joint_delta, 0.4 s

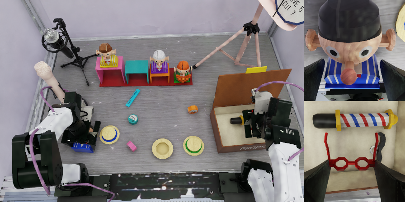R joints -14 39 31 -44 -4 -19, 182 -352 103, 60 -8 -79, 5 -99 14, 67. L joints 4 77 36 -47 1 11, 158 322 25, 2 0 -100, -11 -99 -1, 85. Camera -167 13 957, 49 3 -87, -2 -100 -4

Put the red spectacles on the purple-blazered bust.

R755457557372607722459 L500500500500500500501
